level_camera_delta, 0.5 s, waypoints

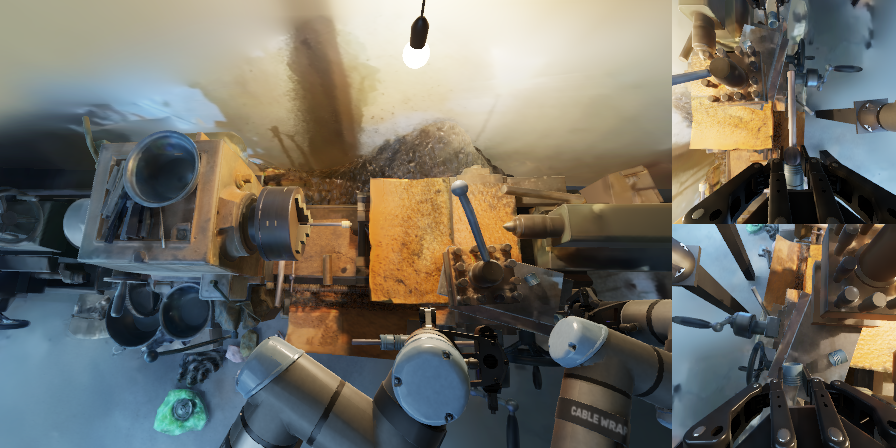R 413 820 -43, -21 98 -3, -13 0 99, 29. L 91 667 -79, 13 99 -1, -2 0 -100, 25. Camera 1050, -13 97 23, 99 13 0

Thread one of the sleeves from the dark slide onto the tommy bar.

R500495498501500500471 L500500500500500500476
